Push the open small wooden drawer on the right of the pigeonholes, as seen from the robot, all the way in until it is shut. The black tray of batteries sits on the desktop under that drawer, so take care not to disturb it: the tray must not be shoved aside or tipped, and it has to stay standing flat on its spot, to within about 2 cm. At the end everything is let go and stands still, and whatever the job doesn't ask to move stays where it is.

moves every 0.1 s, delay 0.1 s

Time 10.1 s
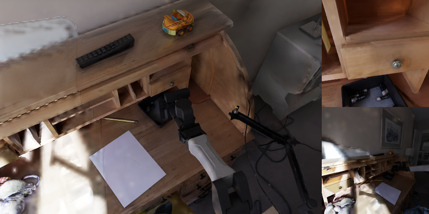C555 R510714405470528591595501532073

R510470492504499502500
R510472492503499502500
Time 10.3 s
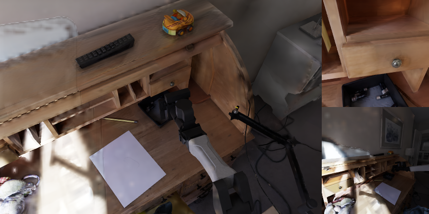C555 R511713404470527591595501531073

R509475495503499502500
R507476498504499502500
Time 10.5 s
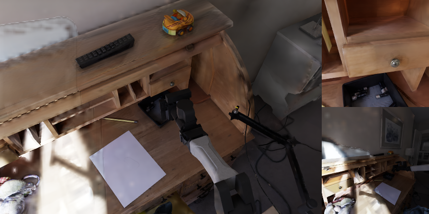C555 R512712404470527591595501531073

R506479498503499502500
R505479498503499502500
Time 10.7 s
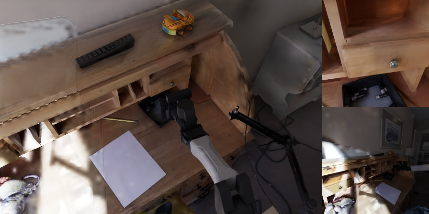C555 R512712403470528591595501531073

R504479499503499502500
R502483499503499501500
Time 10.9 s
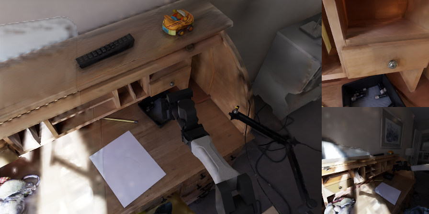C555 R513708403470526592595501531073

R500492499
R498501499
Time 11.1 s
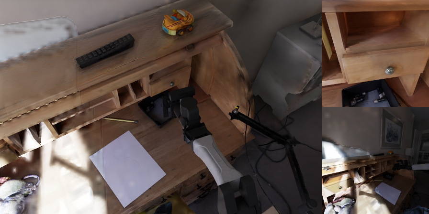C555 R514705403469523592595501531073

R498506500
R499507500
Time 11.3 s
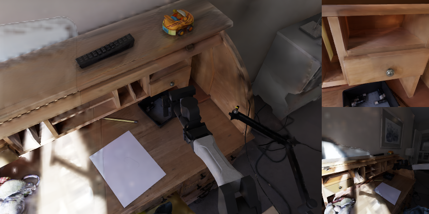C555 R513705403469524592595501532073

R499506501
R499505501
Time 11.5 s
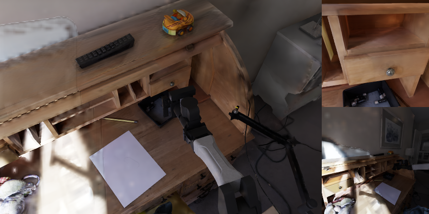C555 R513705403469523592595501532073

R499505501
R499505501
R499505501
R500505501
R500504501
R500504501
R500505501
R500505501
R500505501
R500505501
R500505501
R501505501
R500504501
R500504501
R500504501
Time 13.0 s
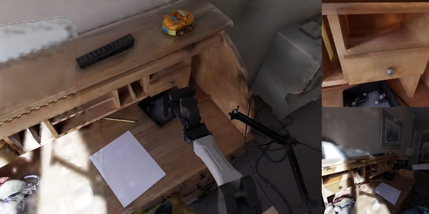C555 R513705403469524592595501532073

done
